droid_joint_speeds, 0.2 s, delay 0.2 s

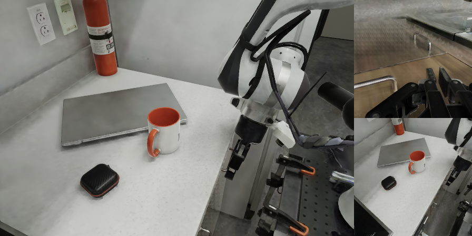R joints 27 8 -28 -160 83 152 -81, 341 24 122, 15 41 -90, -4 91 41, 9. Camera 279 499 667, 34 -71 -61, -90 -43 0

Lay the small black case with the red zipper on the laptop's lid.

[-0.40, -0.36, 0.34, 0.16, -1.20, -0.54, 1.37, 0.90]
